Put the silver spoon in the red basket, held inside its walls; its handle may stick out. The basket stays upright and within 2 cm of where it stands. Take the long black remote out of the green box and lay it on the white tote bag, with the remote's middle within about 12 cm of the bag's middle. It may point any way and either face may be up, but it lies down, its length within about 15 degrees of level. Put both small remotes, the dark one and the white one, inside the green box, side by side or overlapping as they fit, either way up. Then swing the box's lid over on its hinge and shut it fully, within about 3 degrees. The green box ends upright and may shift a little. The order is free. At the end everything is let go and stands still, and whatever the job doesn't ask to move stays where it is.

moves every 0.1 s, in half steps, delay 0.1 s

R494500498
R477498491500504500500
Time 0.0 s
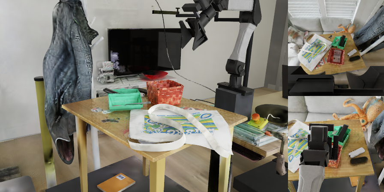C517 R549535547433562459445497584074

R450496481499508502500
R417500468499514502500
R390514458499518502500
R369524453499524502500
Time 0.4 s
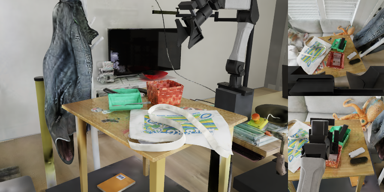C517 R539533542431561460448497585074

R353534452498528503500
R341542451497532505500
R339554454495532507500
R343568459494534508500
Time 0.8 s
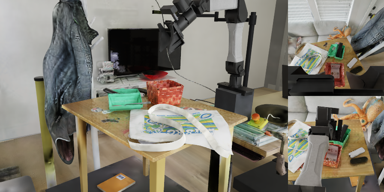C517 R516539533426560469459497591074

R351580465494532508500
R363588471494532508500
R379588477495530507500
R398580484495526507500
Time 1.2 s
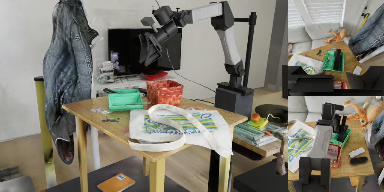C517 R496551527421557477470497595074

R423566491497522505500
R447548499497516505500
R468530504498512503500
R481520506499508502500
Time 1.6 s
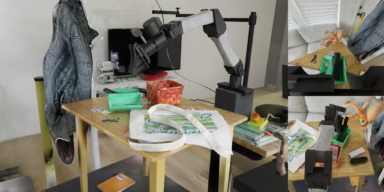C517 R485559524418554483478498598074

R487518508500506500500
R490522507
R493526507502506497500
R494528508502506497500
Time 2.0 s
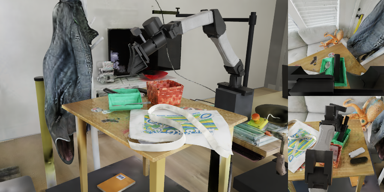C517 R484558524417553483479499598074

R494526508
R498522506
R499514504
R502506501
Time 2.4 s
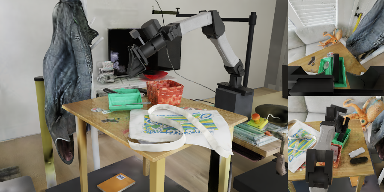C517 R483561525417554485482498598074

hold
hold
R487508498499498504476
R472512495499500509476
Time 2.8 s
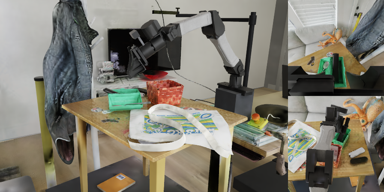C517 R483561525417553486482498598062

R444524492497500518488
R425534491498500523509
R418526491497500528500
R415512491497500532500
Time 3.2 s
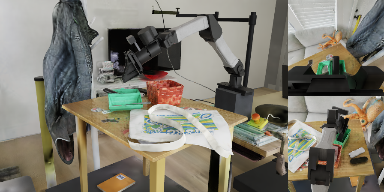C517 R475569524413548486483499599050

R419494489496500534500
R435478488496498529500
R447478489497498525500
R457484491499498519500
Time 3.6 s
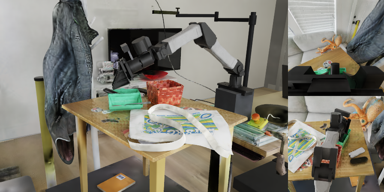C517 R465572523408537485484499599050

R467488494500498514500
R475502497502498511500
R480508500503498507500
R481510499504498505500
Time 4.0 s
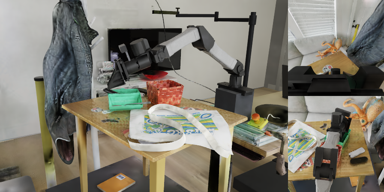C517 R461573522407532485484500599050

R481508499
R484506498
R487506498
R488508499
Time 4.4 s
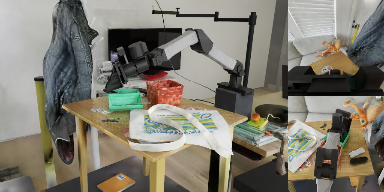C517 R459575522406531485484499599050

R490506500
R493502500
R494498501
R496494499
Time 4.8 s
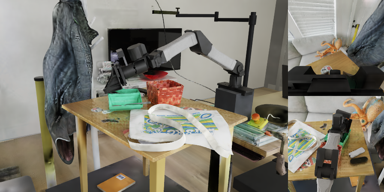C517 R458577522406532485484499599050

R496494499
R496494499
R496496499
hold
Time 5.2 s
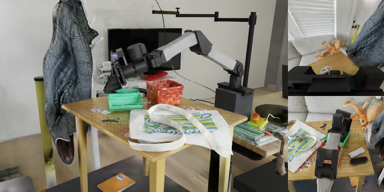C517 R458576522406531485484498599050

hold
R501504498
hold
hold
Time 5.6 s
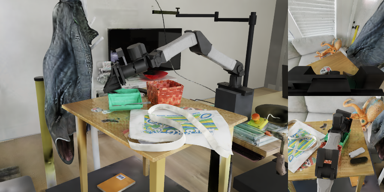C517 R457576522406531485484497599050

hold
R501500498499500502460
R501500498499500502460
R501502498500500500464
R503504500500500500466
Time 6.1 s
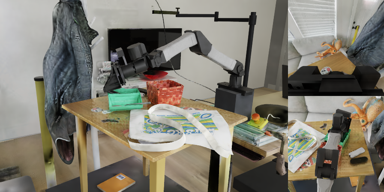C517 R457576522406530485483498599035

R503504500500500500466
R503504500500500500466
R503484500
R503466500499500502490
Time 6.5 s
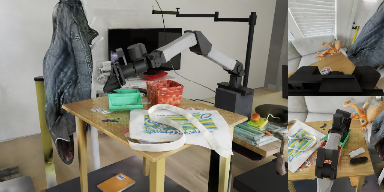C517 R457576522406529485483498599034

R502434501498500503490
R502402501497500505490
R502370501496500509490
R500338500492500514490
R498346499492500514490
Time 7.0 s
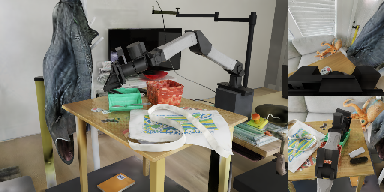C517 R457573522406531485483497599034

R500332500492500519490
R502356501492500514490
R505356503492500514490
R517368493495496511490
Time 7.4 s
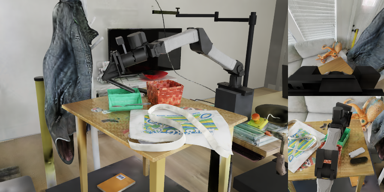C517 R456561521405527484483499599034

R530376485497494508490
R553394467500486503490
R568406453503482500490
R581416438504476498490
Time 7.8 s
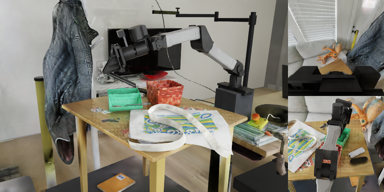C517 R460554520406528482481498598034

R586432428505474496490
R587448429506474492490
R586458438507474490490
R564460462505482493490
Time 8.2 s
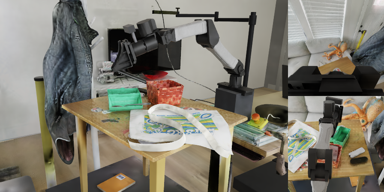C517 R471552508410533471468496595034

R564460465506482495490
R568456460505482496490
R578456453506478495490
R566448459502482497490
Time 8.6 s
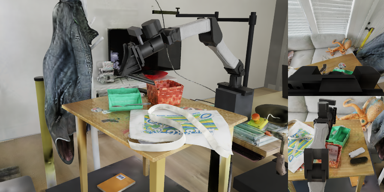C517 R480556501415540465460494591034

R570448454502480497490
R571452455503480495490
R580458454505478493490
R566458466503482495490
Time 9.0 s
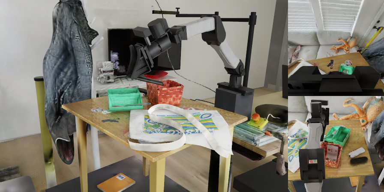C517 R489557493421545458451493587034

R569458461503480495490
R572458458505480493490
R580460454506478492490
R566452463502482497490
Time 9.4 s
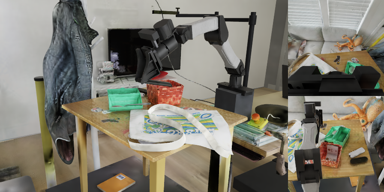C517 R497560487427550454443493582034

R566450456500482497490
R566456456501480496490
R572460451502478494490
R556456459501482496490
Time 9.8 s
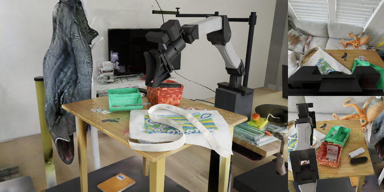C517 R508561479435556448434494575034

R559474456502482494490
R563498456506482492490
R570524454510480490490
R560532464511484488490
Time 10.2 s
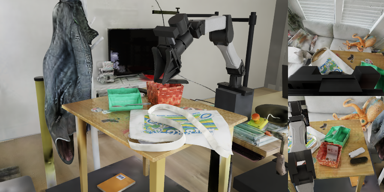C517 R516558471441556443428495569034

R561536463511482488490
R559532461508482489490
R563528456507480490490
R549516466505484493490
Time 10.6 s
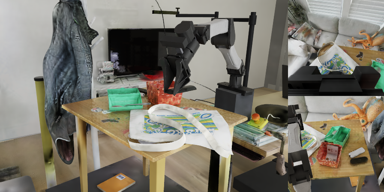C517 R524566465449563441422496563034

R554522462506484492490
R555528461506484492490
R541518470505488493490
R538524478505488493490
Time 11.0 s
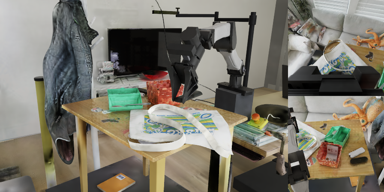C517 R530571459455566439418497557034

R532526483503490495490
R522530486502492497490
R518538488501494498490
R517536490
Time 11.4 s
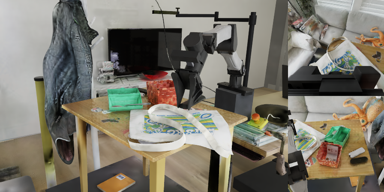C517 R534577457459568439416499554034

R513534492
R508520489
R505512486
R507512487
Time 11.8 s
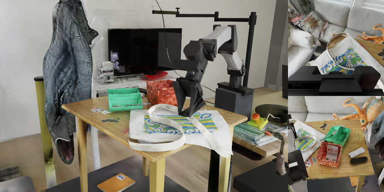C517 R535583457460569440416499554034

R507506490
R507506490
R507506490
R507508490
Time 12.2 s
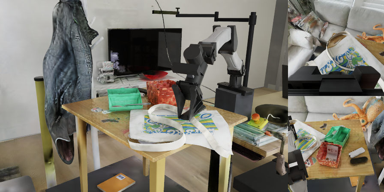C517 R535585457460569439416499554034

R509510491
R509508491
R509504491
R507502493
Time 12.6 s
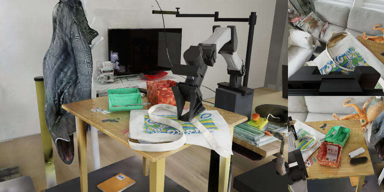C517 R535587457460568439416499554034

R509502494
R511502495
R511502495
R508502496
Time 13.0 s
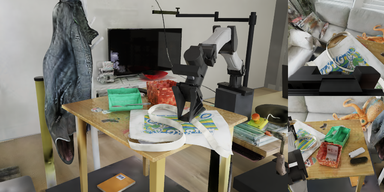C517 R536587456460568438415499553034

hold
hold
R498500503
R496498502
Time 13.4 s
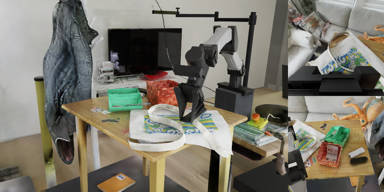C517 R536587456461568438415499552034

R496498502
R496498502
hold
R499498502500500500519
R499498502500500500519
R500498500500500500518
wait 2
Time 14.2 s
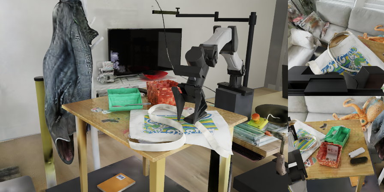C517 R537587456461568438415499552053

hold
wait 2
R500482500
R500464500
R498432503499502502500
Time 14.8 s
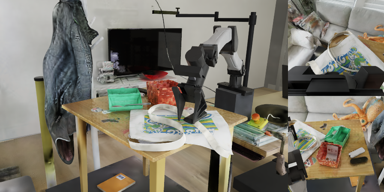C517 R536585456461568438415499552052

R498408506
R490418525497514500500
R483432542498526499500
R476462561500540497480
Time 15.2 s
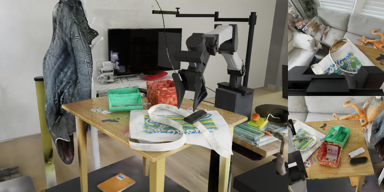C517 R536575455459565436415499553052

R461466575498550499480
R450462580496558502491
R441448573490560507510
R440440567486562510500
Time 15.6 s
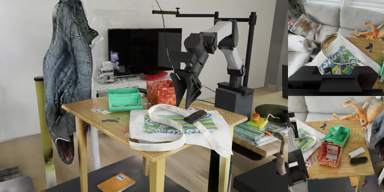C517 R531577467448570451430498571033

R442438567485560511500
R442438567485562511500
R443442570485562511500
R446446572485562511500
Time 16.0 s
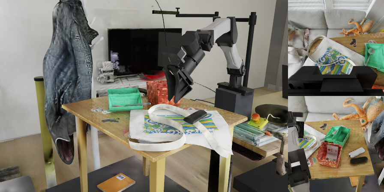C517 R523573476435567464451499587033

R450450577486562510500
R451452578489562509500
R453452580490562507500
R457452577490558507500
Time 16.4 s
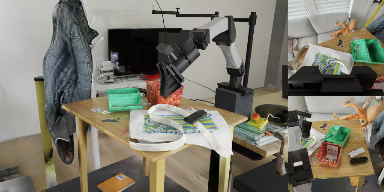C517 R516572486426565482476500597033

R460450567490552507500
R467462560493546507500
R479474544494534505500
R486490537498528503500
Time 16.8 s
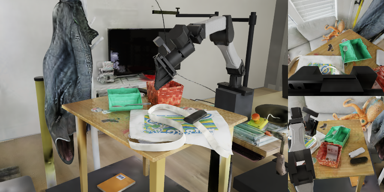C517 R510566494421562494495504600033

R490500535500524500500
R487498532499524502500
R482498532499524502500
R483500534499522502500
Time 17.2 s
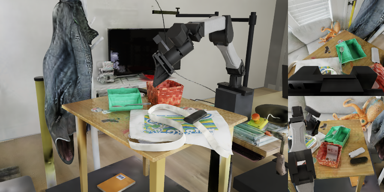C517 R509564497421561501505506600033

R487504528502518501500
R490504527502518501500
R487502525502518501500
R489502522500514503500
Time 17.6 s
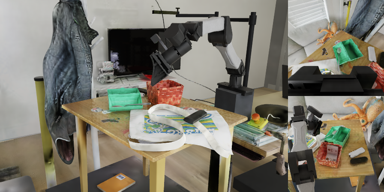C517 R508564500421561505511506599033

R490502520502512501500
R494504518502510501500
R497504515502508501500
R495502514502508501500
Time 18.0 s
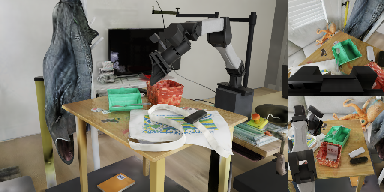C517 R507564501421561507513506599033

R496502512502508501500
R495502511502506501500
R495502507
R496500502
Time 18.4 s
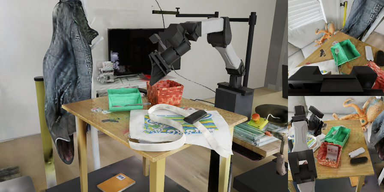C517 R507565502421561510516505599033

R497500500
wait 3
R496512499
R490524500503500500500
R479550502508502499500
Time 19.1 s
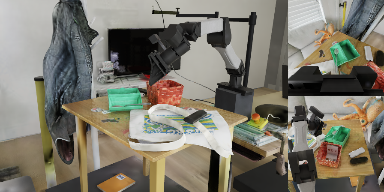C517 R506565502421560510517505598033

R472572505513502499500
R478558504511500498500
R485544504508498499500
R486526500
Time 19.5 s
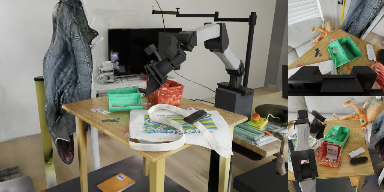C517 R503577504423562515518498598033

R485518494501498506500
R486528495
R493532500
R496540502
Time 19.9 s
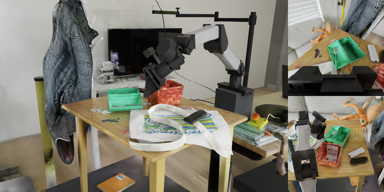C517 R501578503421560515519500598033

R498538503
R496536502
R498532503
R497530500
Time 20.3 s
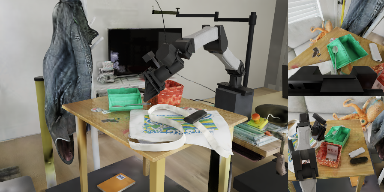C517 R501582503422560515519500598033

R499530502
R499530502
R500528503
R500522503
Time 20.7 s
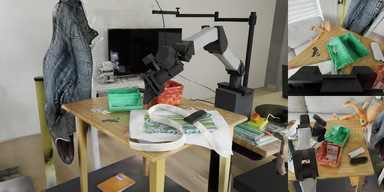C517 R501584503421560515519500598033

R500518503
R500516503
R501516506
R501516506
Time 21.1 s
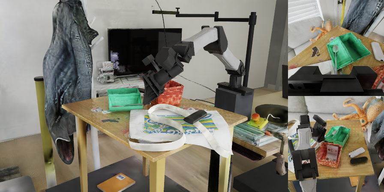C517 R501585503421560515518500598033

R502514504
R502506501
hold
hold
